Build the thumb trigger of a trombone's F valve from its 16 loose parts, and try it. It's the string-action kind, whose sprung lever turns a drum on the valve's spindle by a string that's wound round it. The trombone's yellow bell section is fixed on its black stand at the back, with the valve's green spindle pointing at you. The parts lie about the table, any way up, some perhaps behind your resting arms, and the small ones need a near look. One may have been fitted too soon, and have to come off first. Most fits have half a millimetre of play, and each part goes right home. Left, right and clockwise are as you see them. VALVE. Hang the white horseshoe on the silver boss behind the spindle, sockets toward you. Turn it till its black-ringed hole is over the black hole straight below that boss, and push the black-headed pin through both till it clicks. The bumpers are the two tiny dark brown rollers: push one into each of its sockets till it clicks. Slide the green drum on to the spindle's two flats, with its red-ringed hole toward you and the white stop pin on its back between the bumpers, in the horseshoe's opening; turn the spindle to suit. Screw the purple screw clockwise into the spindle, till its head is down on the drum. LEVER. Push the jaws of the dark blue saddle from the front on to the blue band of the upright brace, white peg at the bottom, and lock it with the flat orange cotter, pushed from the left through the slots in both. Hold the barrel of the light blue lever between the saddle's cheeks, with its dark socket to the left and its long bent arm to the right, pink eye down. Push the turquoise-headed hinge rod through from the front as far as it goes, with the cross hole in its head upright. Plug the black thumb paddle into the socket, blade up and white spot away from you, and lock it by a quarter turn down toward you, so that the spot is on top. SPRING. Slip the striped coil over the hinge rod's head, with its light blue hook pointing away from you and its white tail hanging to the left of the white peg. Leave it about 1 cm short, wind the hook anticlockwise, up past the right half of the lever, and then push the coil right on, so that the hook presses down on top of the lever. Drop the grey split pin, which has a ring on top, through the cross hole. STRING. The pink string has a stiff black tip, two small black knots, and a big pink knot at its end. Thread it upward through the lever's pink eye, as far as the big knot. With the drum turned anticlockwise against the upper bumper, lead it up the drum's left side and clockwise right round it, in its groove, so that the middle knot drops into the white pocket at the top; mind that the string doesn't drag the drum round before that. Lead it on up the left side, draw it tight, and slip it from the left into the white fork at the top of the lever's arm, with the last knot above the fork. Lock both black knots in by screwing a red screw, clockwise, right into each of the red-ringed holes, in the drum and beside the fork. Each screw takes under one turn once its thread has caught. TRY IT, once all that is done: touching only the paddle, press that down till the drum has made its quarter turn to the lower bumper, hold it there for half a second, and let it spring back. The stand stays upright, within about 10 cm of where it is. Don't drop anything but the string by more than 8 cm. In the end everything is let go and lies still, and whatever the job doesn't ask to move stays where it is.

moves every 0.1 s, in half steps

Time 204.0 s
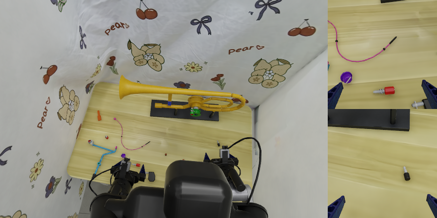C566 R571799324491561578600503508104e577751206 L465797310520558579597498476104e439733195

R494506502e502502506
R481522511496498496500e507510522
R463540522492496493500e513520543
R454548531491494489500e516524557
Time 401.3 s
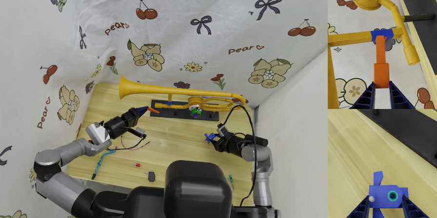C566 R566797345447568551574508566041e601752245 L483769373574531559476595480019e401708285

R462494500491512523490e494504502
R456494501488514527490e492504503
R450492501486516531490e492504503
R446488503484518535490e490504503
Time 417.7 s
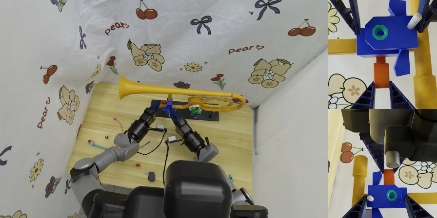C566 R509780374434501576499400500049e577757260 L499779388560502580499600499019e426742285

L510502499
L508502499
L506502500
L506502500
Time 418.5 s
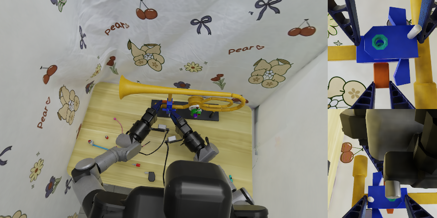C566 R509780374434501576499400500049e577757260 L501779388560501580499600499019e427743285

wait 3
L504502500
L504502500498498500514
L504502500498498500511
L502500500498500500508
L496504502
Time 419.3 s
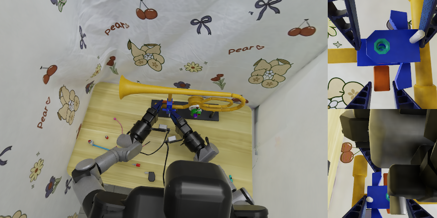C566 R509780374434501576499400500049e577757260 L502779388560502580499600498029e427743285

hold
hold
hold
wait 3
R519500479 L483498477
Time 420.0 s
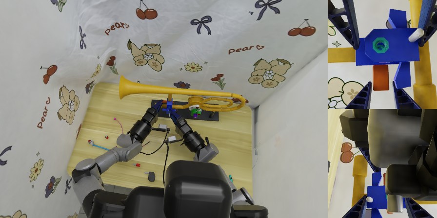C566 R510780373434500576499400500049e578757259 L502779387560502580499600498029e427743284

R539500457 L465498454
R528504468 L474504468
R535498486 L478504473494496492500
R558496490 L468506466489492489500
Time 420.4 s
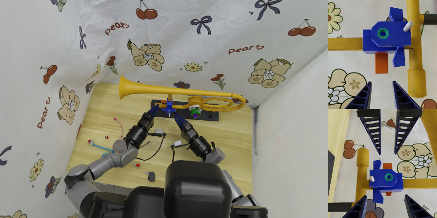C566 R518780368434501575500400500049e584757254 L496779380558503581502600495029e420743278

R569502490 L461514458487492491500
R536498494 L459516456485488487500
R508498499 L453518453481486485500
R498496500 L461516458485490487500
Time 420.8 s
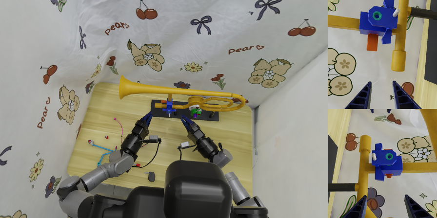C566 R525781367435501576499400500049e589756252 L487783371552508585512598484029e415744267

L461512460485488487500
L455516455481486485500
L463516460485490487500
L461516460485488489500
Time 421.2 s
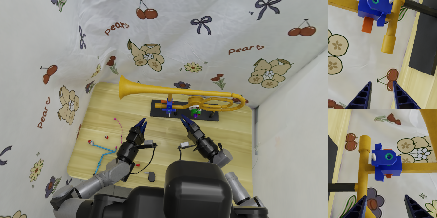C566 R525781367435501576499400500049e589756252 L479786363545513588524594474029e410743258

L453516455483484485500
L461514460485488487500
L461514460485488487500
L453516455483486485500
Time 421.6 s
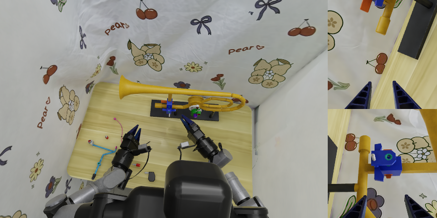C566 R525780367434501576499400500049e589756252 L470790354538520590536587466029e406740249

L461516460485490489500
L462514462485488489500
L455516455481486485500
L461516460483488487500
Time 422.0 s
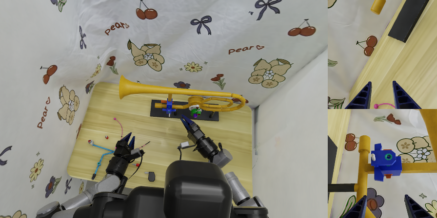C566 R525780367434501576499400500049e589756252 L462793345532528590548578459029e402735243

L462514462485488489500
L455516455483486485500
L459514460485488489500
L459514460485488489500
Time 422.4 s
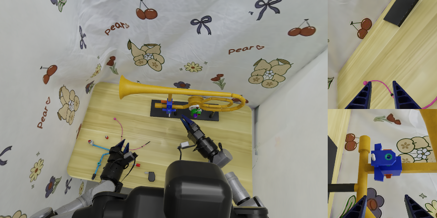C566 R525780367434501576499400500049e589756252 L454796337527535589559567455029e399729237

L455516455481486485500e488468465
L459516460483488489500e492474468
L461514460485488487500
L455518453483486485500
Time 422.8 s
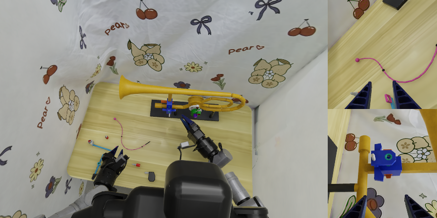C566 R525780367434501576499400500049e589756252 L445800328523544587570555454029e397723232

L461516458485490489500
L461516460485490489500
L455518455481486487500
L461516460483488489500
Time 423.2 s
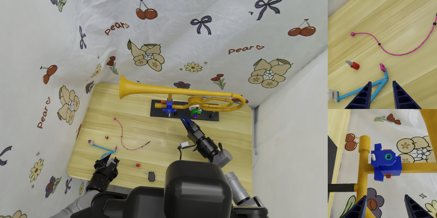C566 R525780367434501576499400500049e589756252 L437803320520552583579542455029e395715229

L463514460485490489500
L457518453483488485500
L459516458483490489500
L457516461483488491500
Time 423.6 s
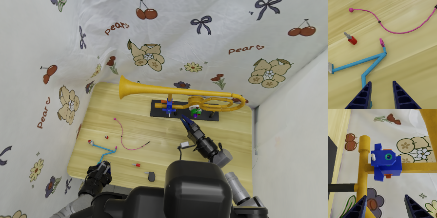C566 R525780367434501576499400500049e589756252 L429806311519560578586528458029e393708226

L455518455481486487500
L461518458485490489500
L457516459485490489500e505480480
L455518457483488489500
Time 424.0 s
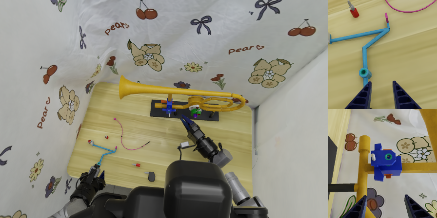C566 R525780367434501576499400500049e589756252 L421810302519567572592514463029e393703224

L457516461485488491500
L477508477492494495500
L479508481492496497500
L479508479492494495500
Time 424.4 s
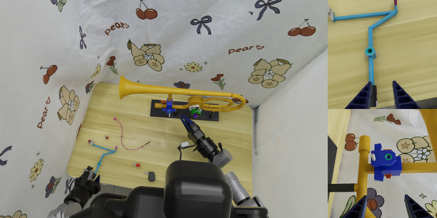C566 R525780367434501576499400500049e589756252 L416812297519571568595506468029e393700223

L479508479492496497500
L483508481494496496500
L487506485496496498500
L489506487496498498500
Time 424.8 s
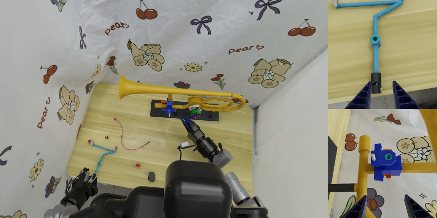C566 R525780367434501576499400500049e589756252 L413813294519573566596502471029e392698226

L491504489496498498500
L491504491496498498500
L491504491
L491504491498498498500
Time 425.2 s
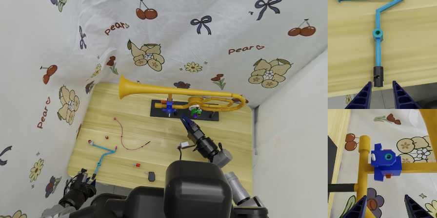C566 R525780367434501576499400500049e589756252 L411813293519574564596500472029e391696228

L494504492
L496502496
hold
hold
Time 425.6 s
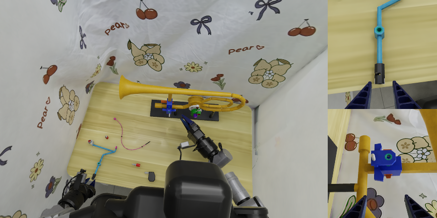C566 R525780367434501576499400500049e589756252 L411814292519574564596499473029e391697228

hold
L501512510
L503520518498502500500
L503518518
L501516514
